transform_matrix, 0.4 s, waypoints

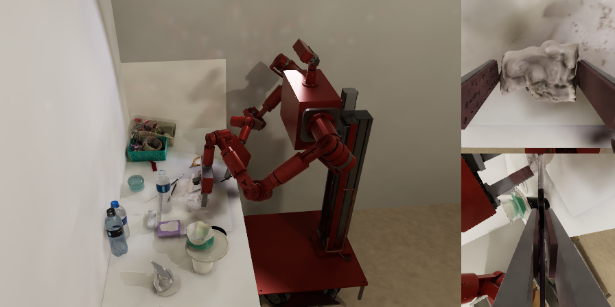R 358 108 142, 42 81 -40, -48 -17 -86, 4. L 469 175 80, 13 1 -99, -1 -100 -1, 68. Camera 500 1558 1260, -9 -82 -56, -99 11 0
right matrix: 0.769 -0.482 0.421 0.358 -0.554 -0.172 0.815 0.108 -0.320 -0.859 -0.399 0.142; gripper: 0.004
left matrix: 0.992 -0.008 0.126 0.469 -0.009 -1.000 0.009 0.175 0.126 -0.010 -0.992 0.080; gripper: 0.068

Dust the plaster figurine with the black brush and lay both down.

right matrix: 0.828 -0.357 0.433 0.392 -0.554 -0.398 0.731 0.082 -0.089 -0.845 -0.527 0.110; gripper: 0.000
left matrix: 0.826 -0.558 0.081 0.469 -0.558 -0.829 -0.019 0.189 0.078 -0.030 -0.997 0.070; gripper: 0.027
